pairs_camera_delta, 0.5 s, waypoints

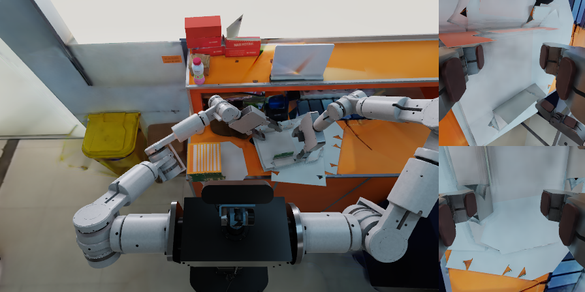R 418 -4 1350, -1 27 96, -10 -96 27, 101. L 287 -70 1410, 68 27 68, 73 -39 -57, 100. Camera 1280, -2 -47 -88

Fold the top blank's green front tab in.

R: position x=+3 y=-10 z=+5 rotation rx=+0.2 ry=+0.1 rz=-0.1 grip=-1 | L: grip=+2
